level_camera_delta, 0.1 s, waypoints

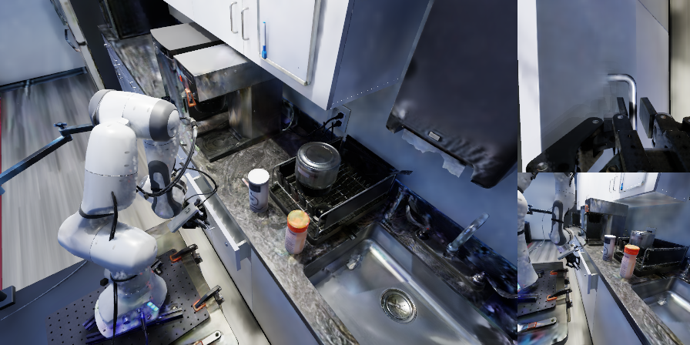R -239 1051 713, 57 82 2, -73 52 -45, 19. Camera 1127, 0 71 70, 100 0 0

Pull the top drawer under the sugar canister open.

R472446499513535512501
